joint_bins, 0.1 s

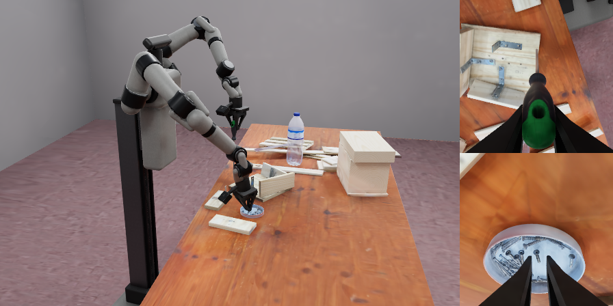R joints -65 22 -100 -69 -106 -33 2, 430 -109 24, 17 13 -98, -77 63 -5, 13. L joints -121 49 -113 -122 35 26 -51, 294 117 283, 0 0 -100, -95 30 0, 24. Camera 923 -1647 847, -33 88 -34, 94 35 0

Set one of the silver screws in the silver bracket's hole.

129 128 128 129 127 128 129 35 128 128 128 128 128 128 128 38
